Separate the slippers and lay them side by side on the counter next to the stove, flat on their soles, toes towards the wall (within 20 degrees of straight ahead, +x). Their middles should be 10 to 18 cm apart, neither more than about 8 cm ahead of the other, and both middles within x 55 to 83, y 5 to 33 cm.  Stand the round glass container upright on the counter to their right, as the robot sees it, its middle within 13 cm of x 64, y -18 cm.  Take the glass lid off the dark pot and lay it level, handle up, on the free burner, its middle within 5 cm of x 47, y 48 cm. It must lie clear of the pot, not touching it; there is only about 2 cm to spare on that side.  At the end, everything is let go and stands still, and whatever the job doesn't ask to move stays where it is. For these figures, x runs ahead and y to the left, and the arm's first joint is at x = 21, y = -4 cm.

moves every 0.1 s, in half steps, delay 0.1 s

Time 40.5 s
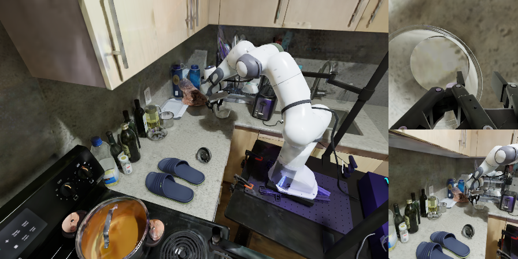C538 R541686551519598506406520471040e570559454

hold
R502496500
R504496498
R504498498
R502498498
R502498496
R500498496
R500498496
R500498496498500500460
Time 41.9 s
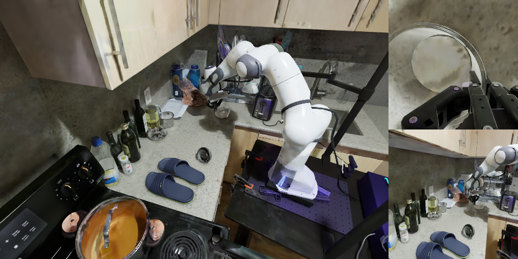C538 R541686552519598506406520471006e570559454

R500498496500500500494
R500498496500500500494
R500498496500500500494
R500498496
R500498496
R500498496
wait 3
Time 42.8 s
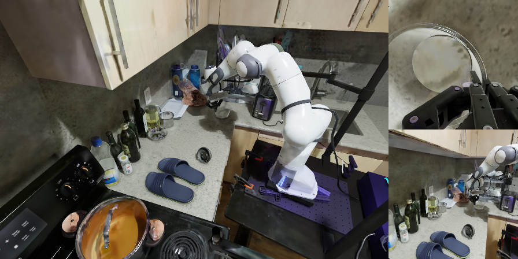C538 R542686551519598506406520471006e570559454

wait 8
R497482492
R493462481
R492448473
R492440465
R498454470
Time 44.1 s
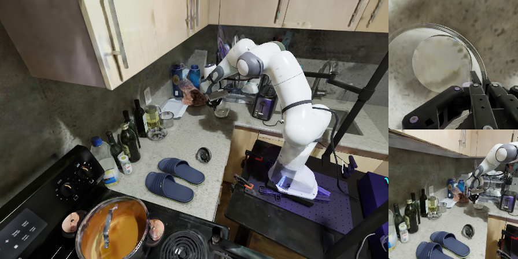C538 R539681550517598507406519470006e571556452

R506472476
R511488483496504496494
R513498489496504494494
R513500493496504494494
R508500497
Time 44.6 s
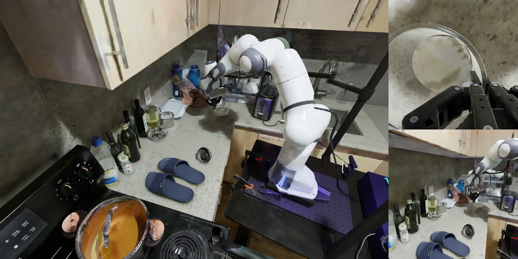C538 R539677546517598506406518470006e572552449

R504498500
R502496504
R500496504
R498496506
R498498506
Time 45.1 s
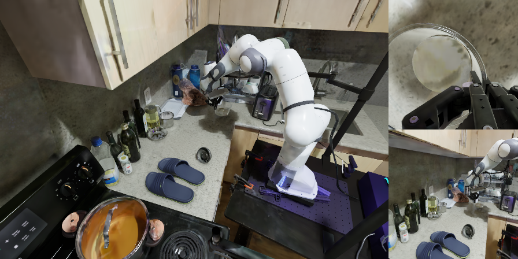C538 R540677546519598505406519471006e572552449

R498500504
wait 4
R488502471
R478502440
R462502391
R450498352
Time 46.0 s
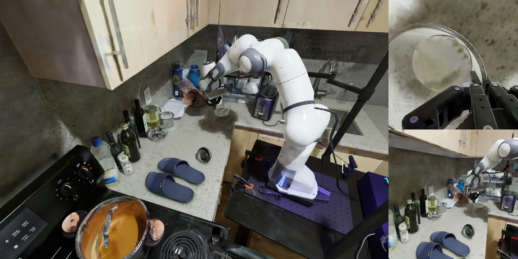C538 R537677541520598505407521471006e571550446

R444494328
R445490318504498506494
R449488316504498506494
R455488316504500506494
R455490318502500506494
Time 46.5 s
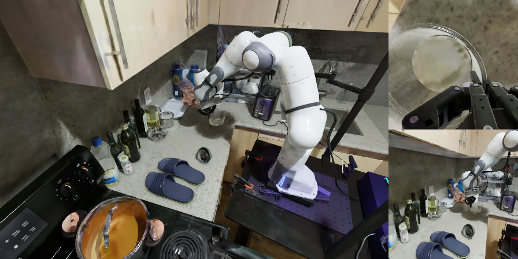C538 R524678511522598505407522471006e569542434

R453492320501500508494
R464506355501500508494
R476520392501500508494
R490532439502500506494
R500538470502500506494
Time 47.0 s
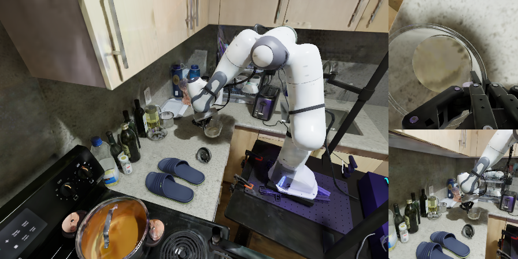C538 R517679486521598505407522471006e569537424

R501534488502500506494
R498534496502500506494
R496526498
R494518500
R494512500
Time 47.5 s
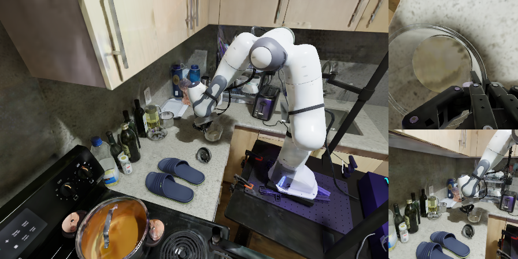C538 R518684484521598505407521471006e568538424

R494508500
R494508500
R494508500
R496508498
R498506498
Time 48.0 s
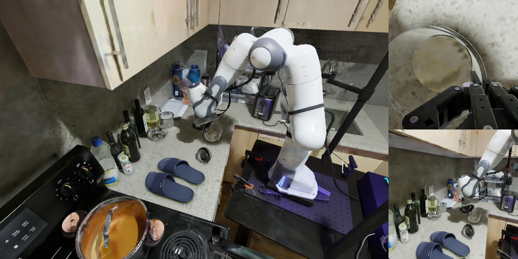C538 R517685484519598506407520471006e568538424

R498504498
hold
hold
hold
R500498500500500500538
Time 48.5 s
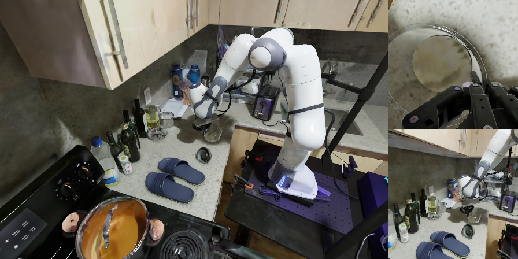C538 R517685484518598506406519471006e568538425

R500498500500500500538
R500498500500500500536
R500498500500500500527
R500498500500500500518
R500498500500500500509
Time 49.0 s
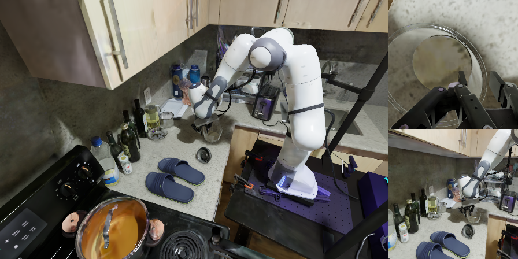C538 R517685484518598506406519471039e568538425

hold
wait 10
R496472498
R490446495
R481406481500500498509
R476376464498500498509
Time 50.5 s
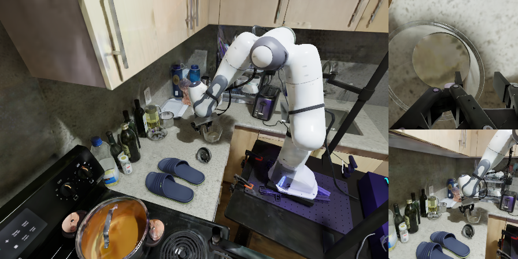C538 R515680484517598506406518471046e571536423

R471384428498476500506
R469402398496452504500
R470430358494428506500
R474450332493414508500
R475456320493408510500
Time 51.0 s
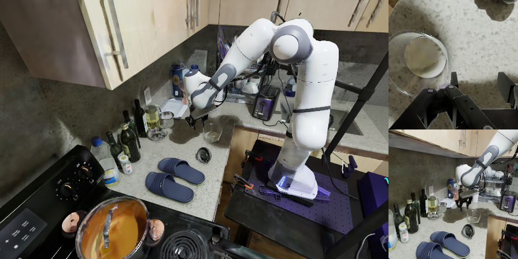C538 R506663466511599507416513447053e581528414

R471458317495406512500
R471456319495404514500
R467456319493404514500
R465456319491404515500
R463454321491404515500
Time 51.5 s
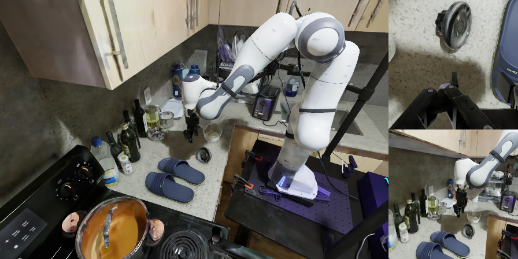C538 R497655432500600506460506408053e592523404

R461454323491406515500
R458452325491408513500
R456450326493408512500
R452448326493410508500
R448446326496410506500
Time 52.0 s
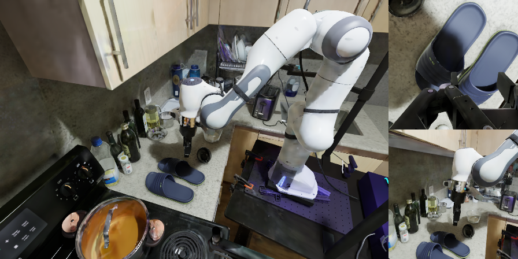C538 R488646399490599499517501401053e597522398

R444444324494408504500
R442444325494406502500
R436446325494406502500
R426456334494404500500
R417466340494404500500
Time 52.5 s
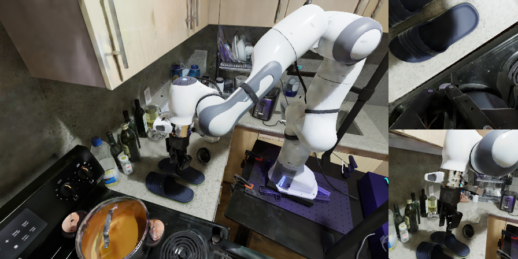C538 R480634370487599492564502423053e595522395

R399474346494408498500
R382482349492412495500
R360490356492414493500
R341496362492414493500
R326504375494416496500
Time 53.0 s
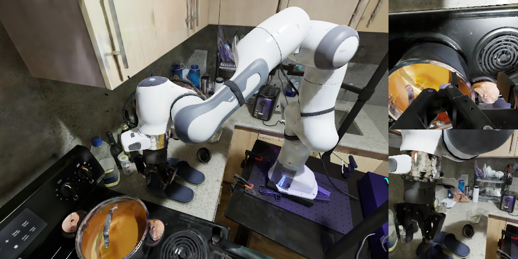C538 R462625340493598483596502473053e576530391

R360516414496438496500
R363520424496444496500
R394520446498456496500
R398514447498458498500
R400512445498458498500
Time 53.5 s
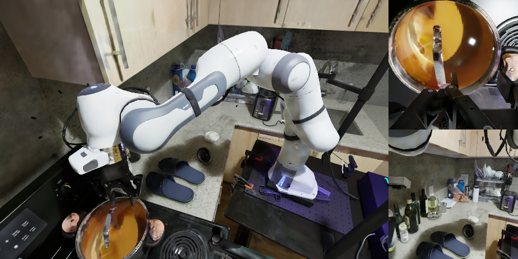C538 R442625327501598480600501507053e553546386

R423514458498468498500
R442520472498480498500
R461522485498488500500
R474520494500492500500
R484516497502494500500
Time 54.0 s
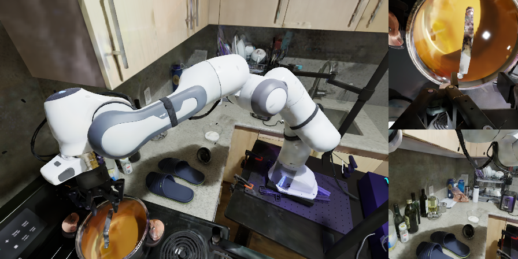C538 R434625321503598478598501518053e543560381

R490514497
R490510497
R492506497
R494500500
R498496502
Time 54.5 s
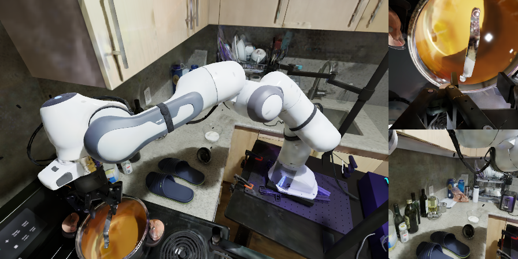C538 R433627321504598480598500520053e541564380

R500494502
R502496502
R504498502
R504500502
R504500502
R504500502
R504500502
R504500502
R504524504500508500500
R504548506500516500500
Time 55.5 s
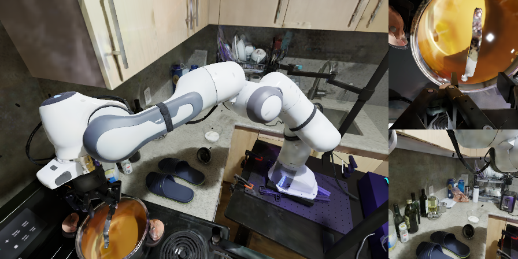C538 R432627321504598480598500520053e541564380

R501574508500522500500
R503588510500526500500
R503570510500522500500
R503548508500516502500
R501520508500512502500
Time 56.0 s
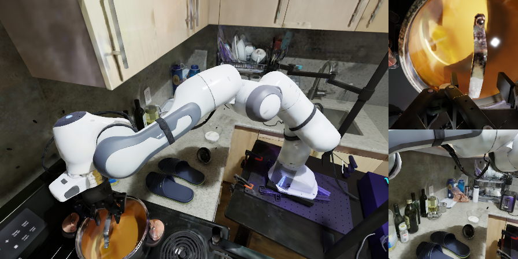C538 R433641321503598480599499512053e541564381

R500502506500510502500
R499494508500508502500
R497492508500508504500
R497492508500508502500
R497494508500508502500
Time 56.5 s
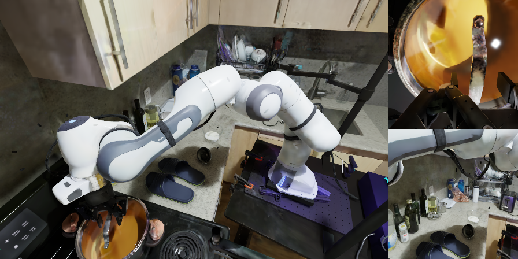C538 R433642321503598480599499511053e541563382

R498496506498506502500
hold
hold
R502500496
R502500496
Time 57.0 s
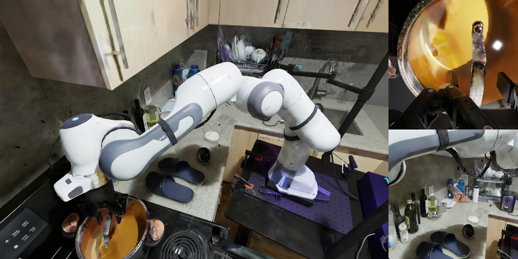C538 R433642322501598480600500508053e542561382

R500500496
hold
hold
hold
R498500498500500500460
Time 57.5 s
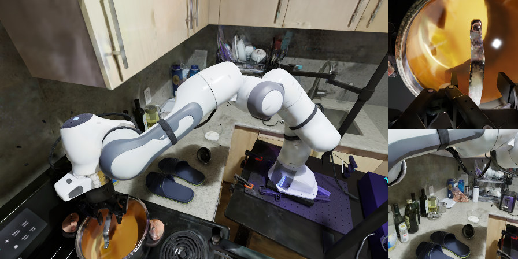C538 R433642322502598479600500507053e542561382

R498500500500500500460
R498500500500500500460
R498500500500500500460
R498500498500500500470
R500500500500500500479
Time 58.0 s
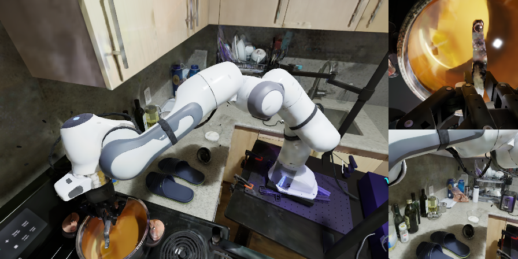C538 R433642322501598479600500507019e542561382

R502500500500498498483
R502500500500498498483
R502500500500498498483
hold
hold
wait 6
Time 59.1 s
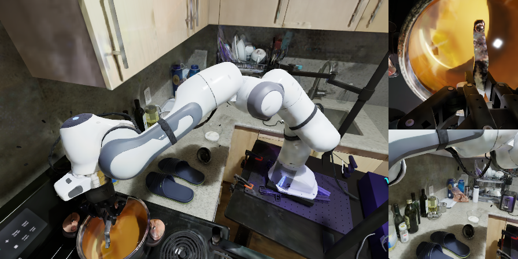C538 R433642322502598479600500508018e542562382

hold
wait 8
R498486498
R498472498
R498450498
R496428498
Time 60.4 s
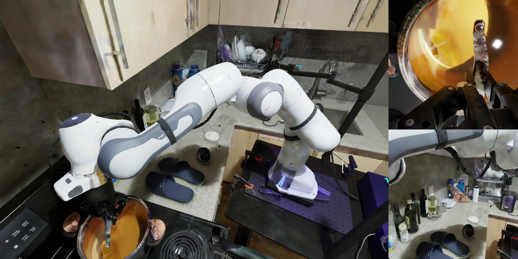C538 R433641322503598479600499509018e542562382

R494412500
R494402500
R494412500
R496422500502504504490
R498444500502504504490
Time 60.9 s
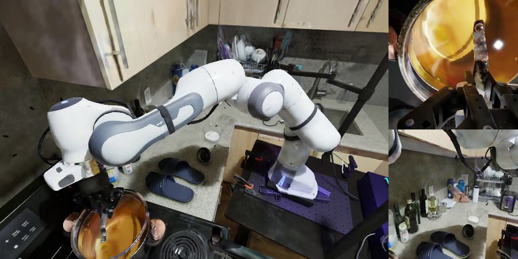C538 R433628322504598479599498510018e542562382

R498462502502504504490
R498474502502506504490
R498478504502506504490
R498478504502506504490
R498478504502506504490
R498478504502504504490
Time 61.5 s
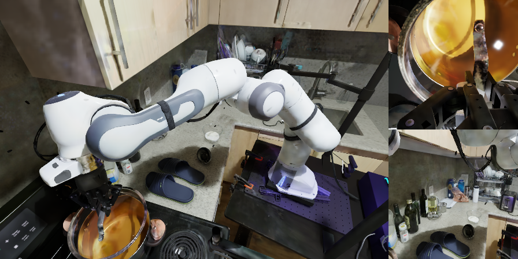C538 R433626321503598479600499509018e542561381

R500484504
R500492504
R502500504
R502506506
R500508506
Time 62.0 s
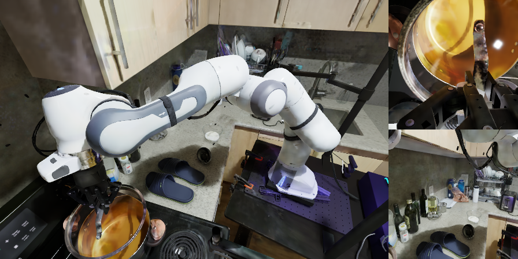C538 R433623321502598479600500508018e543560381

R496506506
R496502506
R496500504
hold
hold
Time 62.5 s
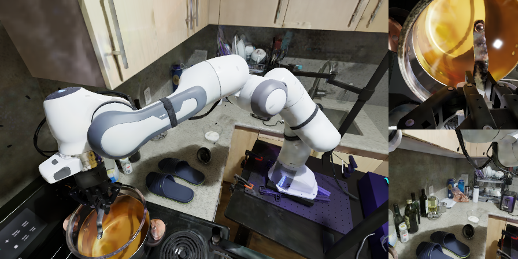C538 R433624322501598479600500508018e544558382

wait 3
R531500510500506498490
R565500519500514498490
R610498532500522498490
R612494530498520498490
R650492539496524496490
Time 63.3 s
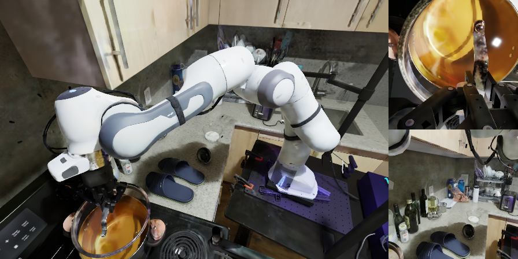C538 R438624325498598480600503501018e552549385

R679500547496530494490
R701502552496536496490
R716502560498538496490
R728508564500538496490
R732516567500540496490
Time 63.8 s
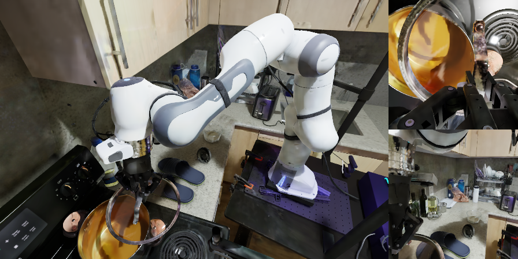C538 R463622331495598480599501485018e574531390

R722510566498540498490
R708502561498544502490
R696496558498546506490
R665532542497544508490
R639570526497540508490
